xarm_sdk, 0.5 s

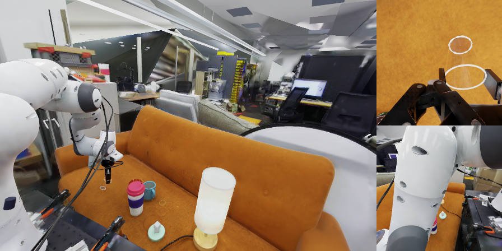R 530 329 91, -9 7 -99, 62 78 -1, 54. Camera -56 -428 799, 88 33 -34, 38 -92 7
arm.set_servo_cartesian([530.3, 329.4, 90.7, -179.7, -6.6, 141.3])
arm.set_gripper_position(522)

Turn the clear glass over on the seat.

arm.set_servo_cartesian([555.2, 310.2, 64.4, -179.7, -1.9, 141.1])
arm.set_gripper_position(521)
